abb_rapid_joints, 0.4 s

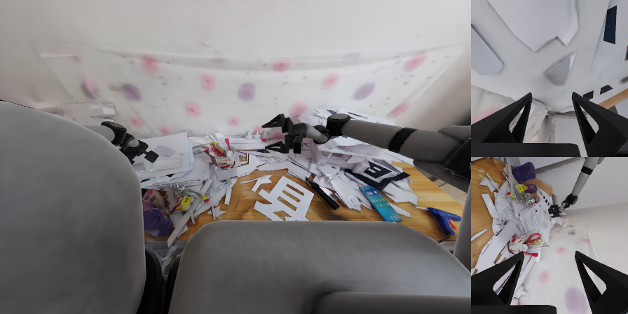R joints -51 54 -54 -90 -31 -62 1, 470 -62 281, 4 96 -27, 17 26 95, 89. L joints -61 56 -74 -55 -29 -7 -47, 514 551 116, 17 41 -90, -97 23 -8, 70. Torso joints 600. Base. Camera 62 58 588, 70 0 -71, 0 -100 1
T_ROB_R: MoveAbsJ [-50.8,54.5,-54.2,-90.2,-30.9,-61.9,1.3], vmax, fine, tool0;
T_ROB_R: g_MoveTo 89.4;
T_ROB_L: MoveAbsJ [-61.4,56.3,-74.0,-54.7,-28.9,-6.7,-47.2], vmax, fine, tool0;
T_ROB_L: g_MoveTo 70.0;
Set_torso [600.0];
Set_base [0.0,0.0,0.0];

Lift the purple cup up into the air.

T_ROB_R: MoveAbsJ [-50.1,54.6,-53.3,-90.7,-30.9,-61.9,0.4], vmax, fine, tool0;
T_ROB_R: g_MoveTo 89.7;
T_ROB_L: MoveAbsJ [-61.5,56.5,-74.1,-54.7,-28.5,-6.7,-47.5], vmax, fine, tool0;
T_ROB_L: g_MoveTo 71.3;
Set_base [-0.2,0.0,0.0];
